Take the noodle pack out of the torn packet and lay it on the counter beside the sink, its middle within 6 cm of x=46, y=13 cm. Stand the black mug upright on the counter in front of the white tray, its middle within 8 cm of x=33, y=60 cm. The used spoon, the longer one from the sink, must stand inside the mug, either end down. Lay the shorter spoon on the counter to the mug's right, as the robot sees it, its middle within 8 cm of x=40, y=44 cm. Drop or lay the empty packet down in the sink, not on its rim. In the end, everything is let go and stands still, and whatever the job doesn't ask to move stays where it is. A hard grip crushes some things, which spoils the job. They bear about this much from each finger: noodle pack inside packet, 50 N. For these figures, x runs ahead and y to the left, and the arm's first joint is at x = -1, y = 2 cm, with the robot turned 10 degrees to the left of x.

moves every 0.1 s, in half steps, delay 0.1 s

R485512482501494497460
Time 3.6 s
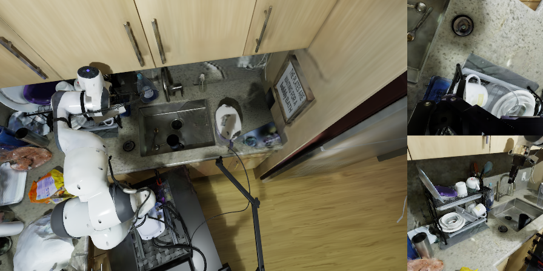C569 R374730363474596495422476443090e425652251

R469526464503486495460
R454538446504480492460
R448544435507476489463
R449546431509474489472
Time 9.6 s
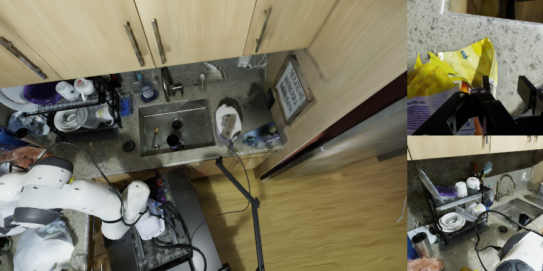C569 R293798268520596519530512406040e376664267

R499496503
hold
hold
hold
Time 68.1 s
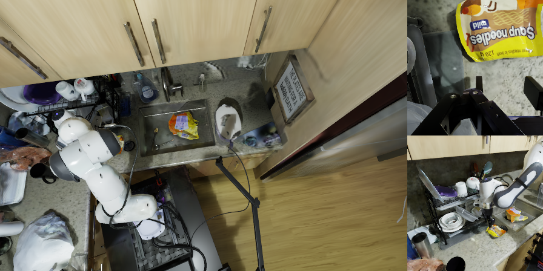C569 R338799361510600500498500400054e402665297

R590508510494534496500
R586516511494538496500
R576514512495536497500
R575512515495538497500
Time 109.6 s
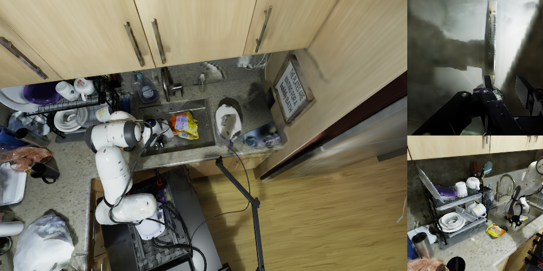C569 R422857373500600498545498411035e408693325

R505548520
R506546517
R506544517
R503538516
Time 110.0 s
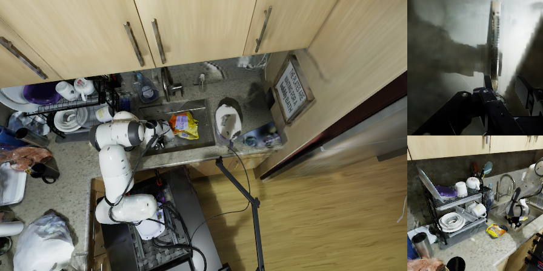C569 R422861373500600498545498411035e410696327

R503538516
R503540516
R503538514
R504534513
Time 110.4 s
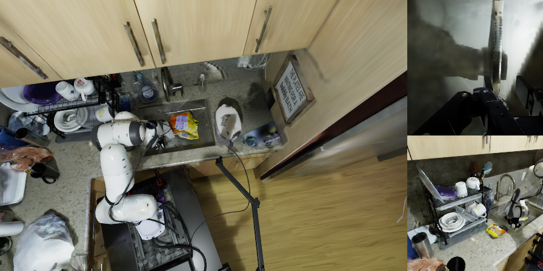C569 R422863374500600498545499411035e410698328

R504530513
R504526513
R504524513
R503520509
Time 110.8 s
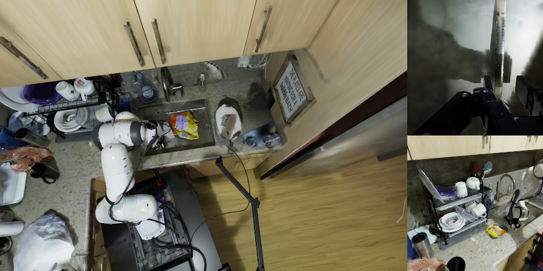C569 R422865374500600499545499411035e410700329

R504516505
R501508504
hold
hold
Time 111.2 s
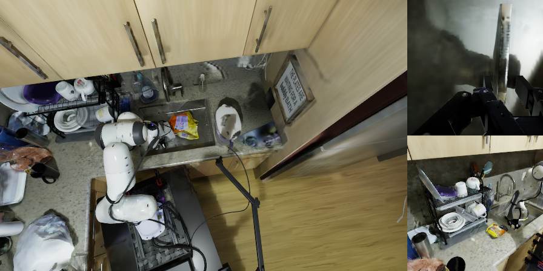C569 R423867375500600500547500411035e412702330

R497496499
R499496498
R501496497
R501496497
R501496497
R501496497
R501496497
R501496497
R501496497
R501496497
R501496497
R501496497
R501496497
R501496496
R501496496
hold
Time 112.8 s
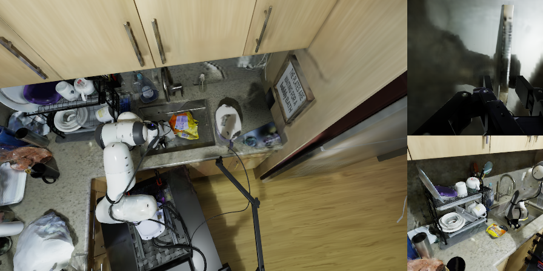C569 R423867375500600500547500412035e412702330

hold
R500500500499500498464
R498500501500500500464
R498502501500500500467
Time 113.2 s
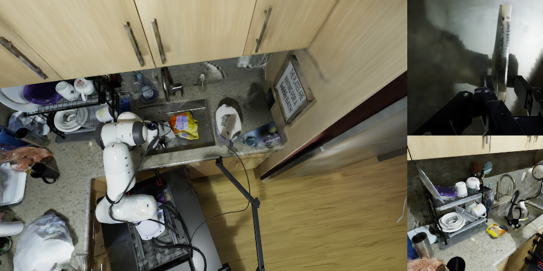C569 R423867375500600500546500411023e412702330

R498502501500500500477
R498502501500500500486
R498502501500500500490
R498502501500500500490
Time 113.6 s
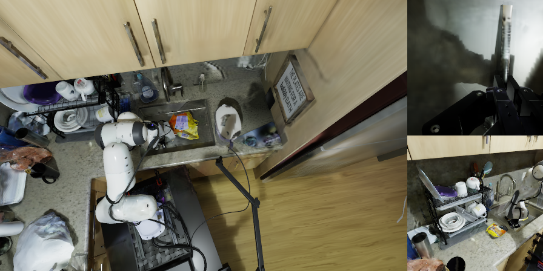C569 R423867375500600500546500411010e411701330

R498502501500500500490
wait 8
R500476500
R498450501
R493404504
R487366504
R476338504
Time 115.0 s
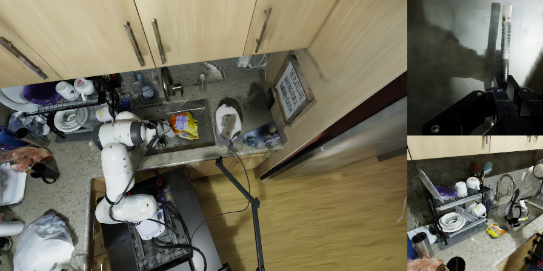C569 R423861377500600501547500412010e410697327

R469324502
R459324493
R457328485
R444342466496504499490
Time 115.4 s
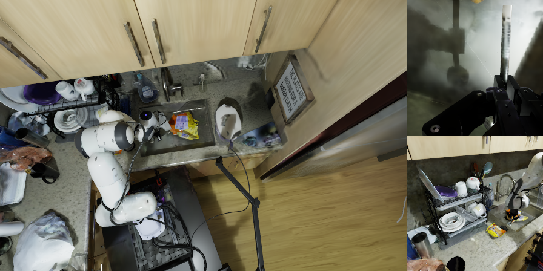C569 R418838381500600501548501412010e404681316

R433352451497506499490
R416372433498508501490e510406374
R403386419498510501490e523414374
R411408418498510501490
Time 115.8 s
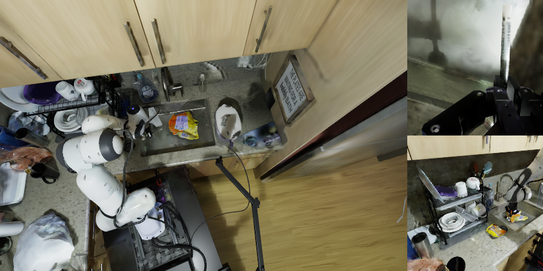C569 R407818377500600500546500411010e401668300

R423424423498510501490
R435436431500508500490
R457452449500508500490
R457454455500508500490
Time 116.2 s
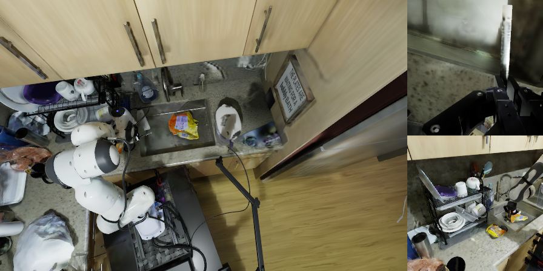C569 R392808366500600499543499410010e404660287

R451454455502508499490
R440452455502508499490
R451458462502506499490
R447458463500506500490
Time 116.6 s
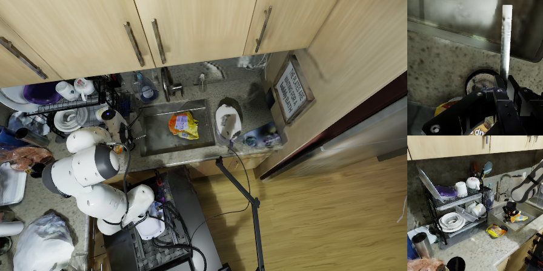C569 R383803359500600499541499409010e406657280

R441458463502506499490
R432458460502508499490
R445464468502506499490
R441466469502506499490
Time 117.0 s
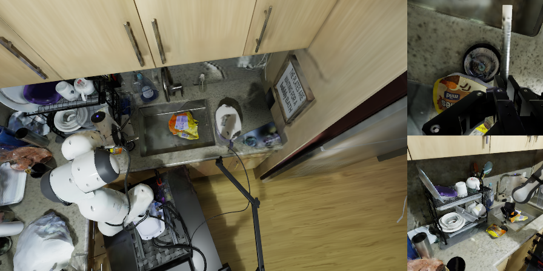C569 R373799354500600499539499408010e407655276

R439468470502508499490
R428466469502508499490
R443472475502506499490
R438472479502506499490
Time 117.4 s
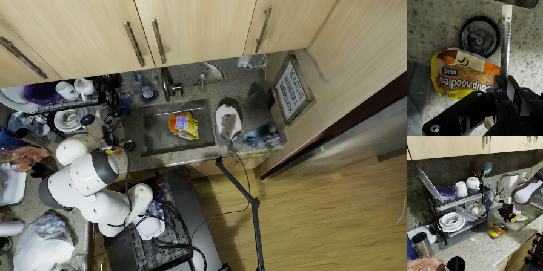C569 R363797348499600499537499407010e407655273

R435474482501506497490
R422474482501508497490
R435476490503506497490
R432480491503508497490
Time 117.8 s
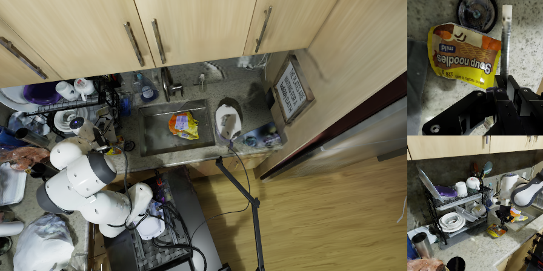C569 R354795344499600499535499406010e406654272

R428484493501508497490
R417486492501508497490
R430490498501506497490
R425494496501508497490
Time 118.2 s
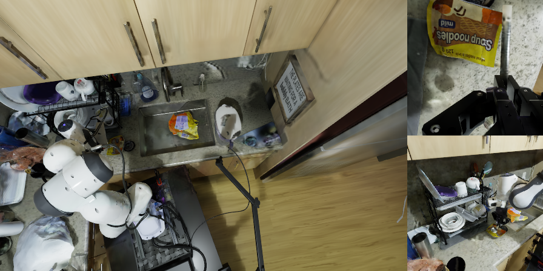C569 R343793341499600500533500406010e404655271

R420496495501508496490
R409496493501510496490
R423498497499508498490
R421498497499508498490
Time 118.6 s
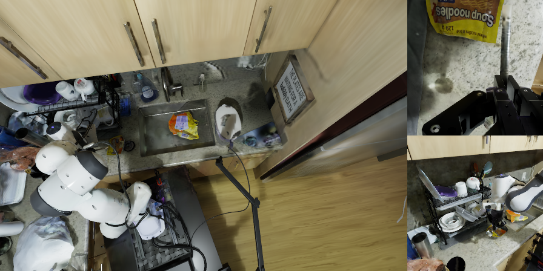C569 R330792337499600500531500405010e399656272

R418498496499508498490
R407496493499510498490
R422496495499508498490
R418502494499508498490
